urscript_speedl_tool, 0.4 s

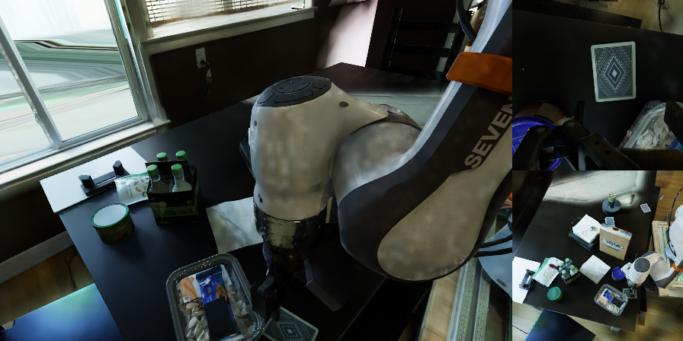R 36 437 251, 1 100 -1, -63 0 -77, 78. Camera 545, -2 59 81, 100 4 0

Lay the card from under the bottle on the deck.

speedl(in_tool([0.022, 0.007, 0.041, 0.00, 0.00, -0.05]), a=5)
rq_move(28)
